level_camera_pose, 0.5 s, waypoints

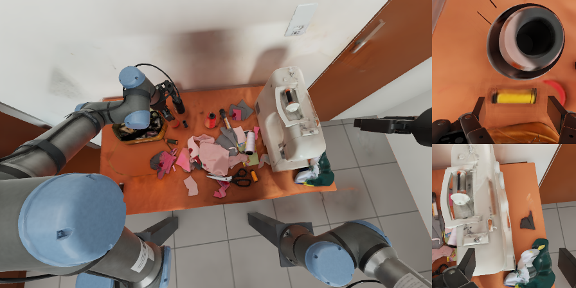R 405 385 174, -3 89 46, 100 1 4, 88. L -219 769 389, 15 98 9, 52 0 -85, 70. Camera 806, 2 96 28, 100 -2 0
R601596294497589546600501504088 L445692347515598509552500415070

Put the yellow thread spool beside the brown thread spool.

L445700347515598509551500414070
